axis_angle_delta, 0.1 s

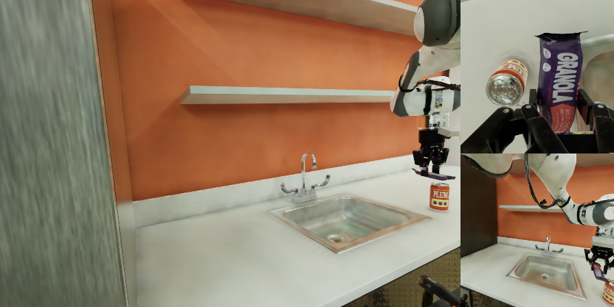R 430 -537 156, 0 -2 -100, 17 98 -2, 44. Camera -62 465 374, 92 -37 -12, -37 -93 -6

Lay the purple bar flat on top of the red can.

position: 1.3 -0.1 -0.1; rotation: 0.98 -0.21 0.06 1.3; gripper: 0.4
